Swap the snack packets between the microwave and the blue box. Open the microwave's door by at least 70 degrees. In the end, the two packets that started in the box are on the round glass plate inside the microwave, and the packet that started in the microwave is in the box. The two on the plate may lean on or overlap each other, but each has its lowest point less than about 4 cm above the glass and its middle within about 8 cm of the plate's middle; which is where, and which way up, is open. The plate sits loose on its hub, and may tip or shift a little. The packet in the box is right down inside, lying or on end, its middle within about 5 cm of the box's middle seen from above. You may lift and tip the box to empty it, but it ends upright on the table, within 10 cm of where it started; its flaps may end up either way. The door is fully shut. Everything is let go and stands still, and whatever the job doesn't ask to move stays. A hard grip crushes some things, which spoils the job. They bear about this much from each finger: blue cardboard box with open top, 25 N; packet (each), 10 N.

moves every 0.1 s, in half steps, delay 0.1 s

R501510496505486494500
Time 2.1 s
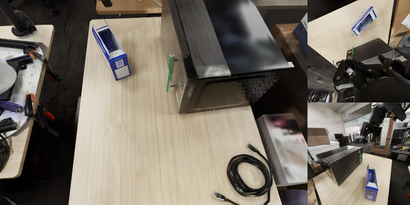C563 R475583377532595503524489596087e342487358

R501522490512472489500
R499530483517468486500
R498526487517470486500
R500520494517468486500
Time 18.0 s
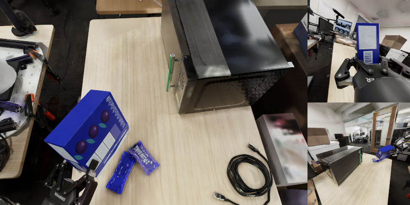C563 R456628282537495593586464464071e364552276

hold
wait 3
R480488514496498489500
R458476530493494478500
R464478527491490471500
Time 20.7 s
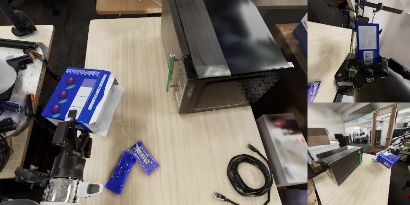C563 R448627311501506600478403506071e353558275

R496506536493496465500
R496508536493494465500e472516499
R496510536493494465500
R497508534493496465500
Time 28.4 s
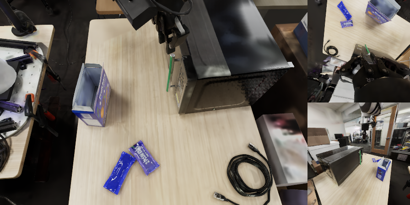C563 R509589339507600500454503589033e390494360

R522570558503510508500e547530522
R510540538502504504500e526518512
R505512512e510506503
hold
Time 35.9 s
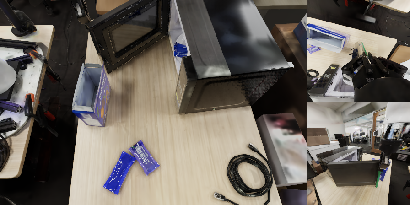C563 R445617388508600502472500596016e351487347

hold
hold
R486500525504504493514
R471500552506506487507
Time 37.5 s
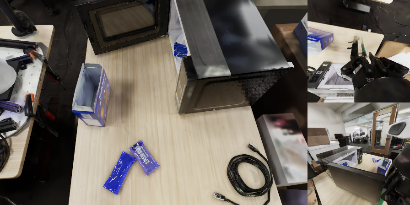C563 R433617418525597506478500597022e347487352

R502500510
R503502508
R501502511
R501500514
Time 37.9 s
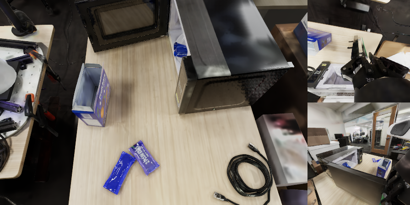C563 R433617421525597506478500597022e347486354

R500500513500500497500
R500502513
R501502508
R503502503
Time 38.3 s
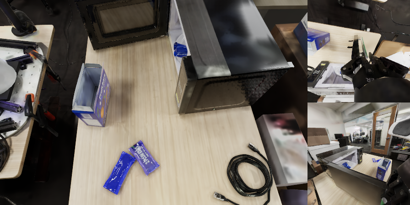C563 R432617424527596506478500598022e348486355

R504500498
hold
hold
R508460494
R513420488500502497500
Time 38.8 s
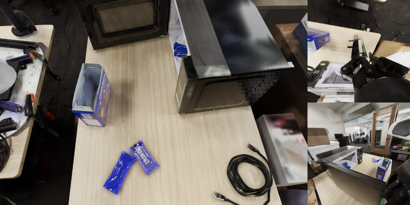C563 R432617425527596506478500598022e348486356

R530426468500506494500
R539470454501506493500
R553504450501506493500
R555496455501506490500
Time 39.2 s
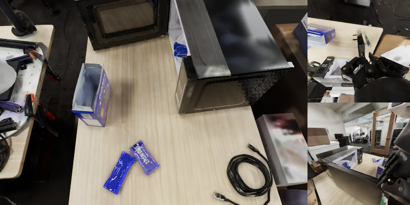C563 R440606417531595505482501598022e340488349

R550488456499508489500
R550490453501508490500
R552494452501508490540
R553496456501506490540
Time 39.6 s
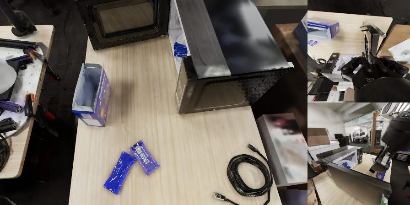C563 R451604408538592503488501599024e340488352

R555496457501506490540
R558500463501508490540
R562504464499508489540
R563510467499508489532
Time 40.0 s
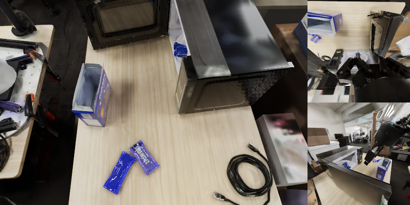C563 R461603400544590502493501600055e343487355

R563514472502508488523
R565516479502508488513
R564520484501508490500
R566524488501508490500
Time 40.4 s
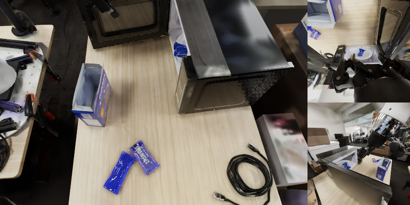C563 R475606393552586499500501600087e357486362

R567526492499508489500
R566530493499508489500
R568532497501508490500
R568532500501506490500
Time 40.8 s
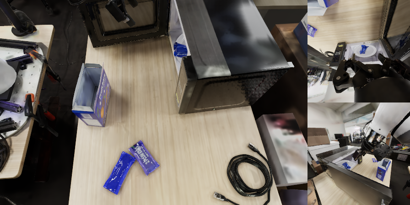C563 R488612391557582496506501600087e374488362

R560532501499506492500
R537518500500504494500
R526516504498502496500
R523516504498502496500
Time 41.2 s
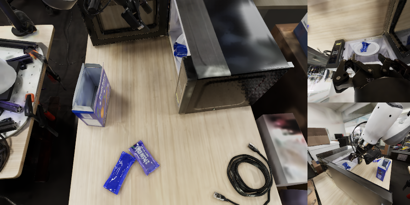C563 R498617391561579494510500599087e388493357

R527522505501504496500
R524520502
R518510500
R514508502500500497500e512506508
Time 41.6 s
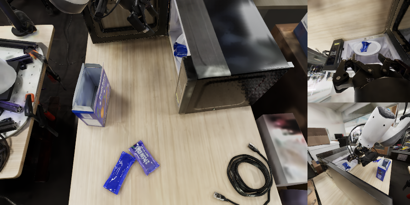C563 R503621391562578493512499599087e394495355

R513510503e513506509
R513510503500502497500
R514508499
R511508499
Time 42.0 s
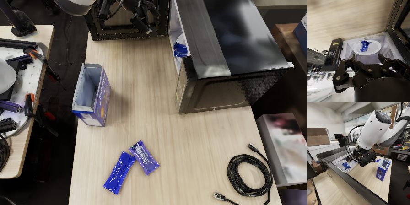C563 R506623392563577492513499599087e396497356

R506504502
hold
hold
hold
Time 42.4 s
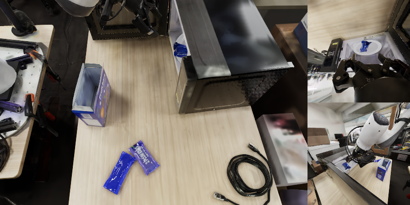C563 R507624392563577492513499599087e399498355

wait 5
R517524504498502490500
R535548509497502482500
R545568518498500480500
R532542512499500489500
R530532508499500486500
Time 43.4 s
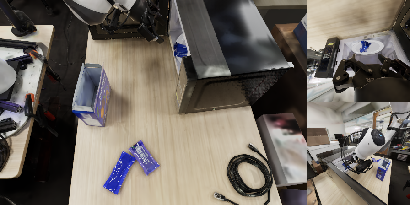C563 R513633393571570490514500599087e407504355

R534538513499500483500
R541564517498500480500
R529546509499502489500
R533530504499500489500
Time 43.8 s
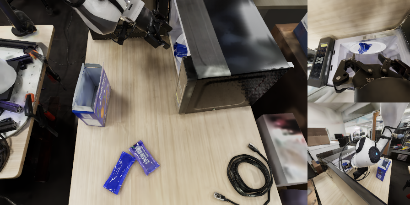C563 R519641395578562489514500599087e415512355

R538530501498498487500
R541548501500498487500
R535546499499498492500
R532518496500496494500
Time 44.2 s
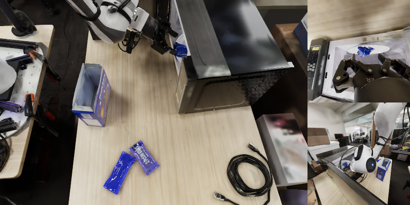C563 R527650396583554489514500599087e423521355

R527510496
R518518497500498497500
R515518497
R508510499
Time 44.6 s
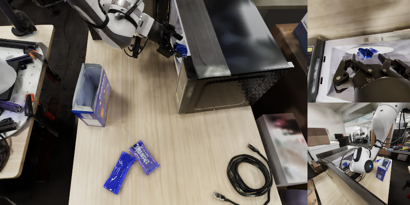C563 R532653395585551490512500599087e426526355

R508508499
R511508496e507514485
R513512498500498500500e510520485
R512512495
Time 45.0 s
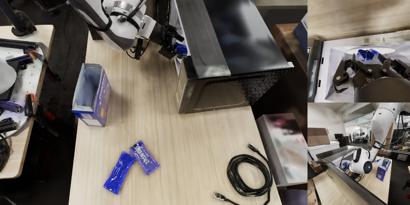C563 R533654395586551490512500599087e427528354

R508508497
R504504501
hold
R500502500500500500466
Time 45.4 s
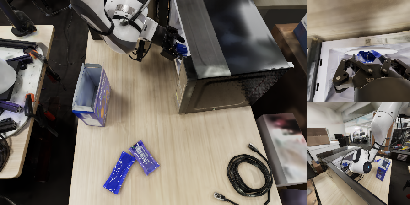C563 R535655394586550490511500599087e428530353

R500504500500500500466
R500504500500500500469
R500502500500500500480
R500498500500500500490
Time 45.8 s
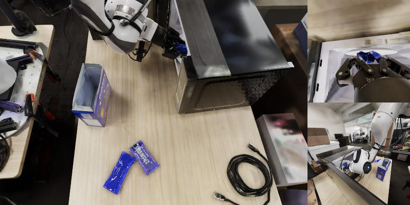C563 R535656394586550490511500599058e428530353

hold
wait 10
R493478499
R484454500
R459446499502504510500
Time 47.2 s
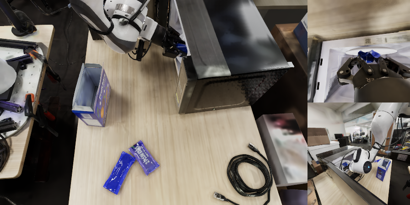C563 R535655394586550490511500599053e428530353

R439460495504506520500
R436472492503508521500
R440472491502508520500
R436474495503508521500
